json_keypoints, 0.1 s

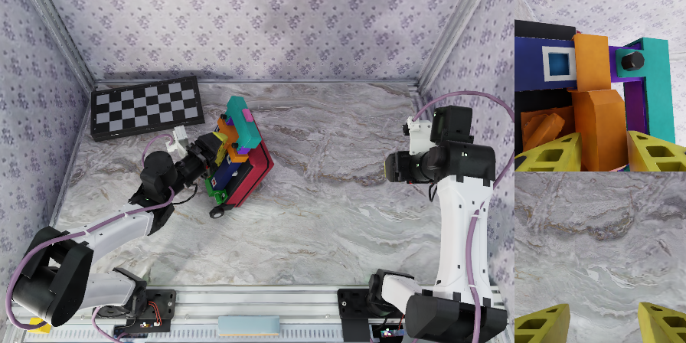R 242 -334 257, 47 1 -88, 2 -100 0, 45. L 330 79 238, 71 -70 -2, -3 -5 100, 27. Camera -170 -2 953, 50 0 -86, 0 -100 0
{"right": {"points": [185.9, -334.6, 362.6, 241.7, -301.1, 256.7, 242.9, -366.1, 256.7]}, "left": {"points": [244.0, 163.0, 240.4, 328.9, 77.7, 261.8, 330.2, 80.2, 214.9]}}

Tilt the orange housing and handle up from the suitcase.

{"right": {"points": [186.0, -334.7, 362.7, 241.8, -301.1, 256.8, 243.1, -366.1, 256.8]}, "left": {"points": [234.9, 157.0, 217.9, 312.0, 65.3, 232.6, 312.3, 65.2, 205.6]}}
